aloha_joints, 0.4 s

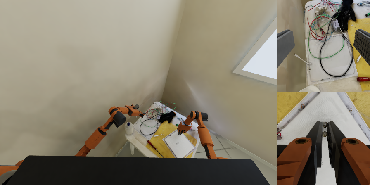R joints 121 -81 -84 -56 5 88 0, 440 -388 50, 0 0 -100, -17 -98 0, 6. L joints -98 -103 138 -104 5 74 -2, 520 -15 304, 50 -50 -71, -71 -70 0, 73. Torso joints 119. Base. Camera 56 -2 974, 72 1 -70, 2 -100 -1
[-1.704, -1.797, 2.410, -1.808, 0.087, 1.283, -0.043, 1.00, 2.110, -1.413, -1.471, -0.975, 0.085, 1.533, 0.003, 0.09, 0.119, 0.000, 0.000, 0.000]

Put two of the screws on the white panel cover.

[-1.704, -1.797, 2.410, -1.808, 0.087, 1.283, -0.043, 1.00, 2.116, -1.413, -1.473, -0.960, 0.085, 1.524, 0.003, 0.02, 0.119, 0.000, 0.000, 0.000]
